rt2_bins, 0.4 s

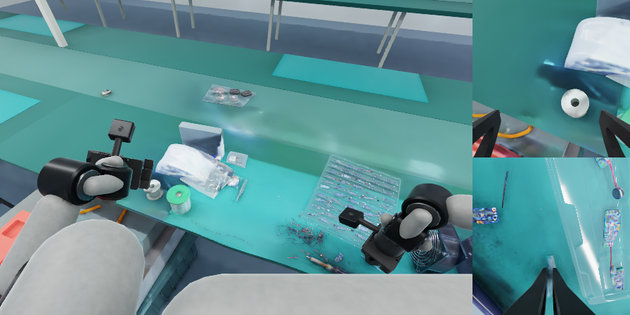R 287 -271 12, 0 -1 -100, 66 -75 1, 5. L 454 330 166, 73 14 -66, -2 -97 -23, 89. Base. Camera 64 63 599, 70 0 -71, 0 -100 0

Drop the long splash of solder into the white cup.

0 130 128 154 128 126 128 249 128 128 128 128 128 128 3 128 128 128
